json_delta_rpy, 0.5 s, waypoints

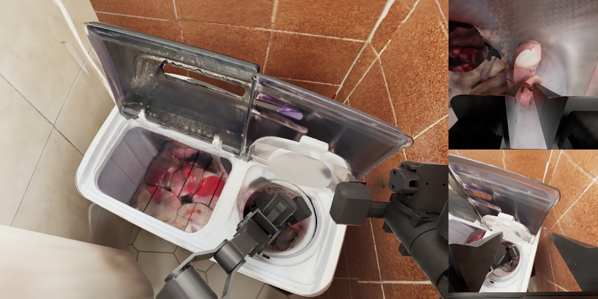R 352 -235 288, 77 -1 -63, -2 -100 0, 86. L 372 -178 -115, 34 -58 -74, 34 -66 67, 14. Camera 201 14 708, 43 2 -90, 4 -100 0

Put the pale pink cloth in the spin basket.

{"right": {"position": {"x": -0.1, "y": 0.1, "z": 0.3}, "rotation": {"roll": 0.0, "pitch": -0.1, "yaw": 0.0}}, "left": {"position": {"x": 2.8, "y": -1.1, "z": -8.6}, "rotation": {"roll": -2.2, "pitch": 1.8, "yaw": 2.2}, "grip": 0.00}}
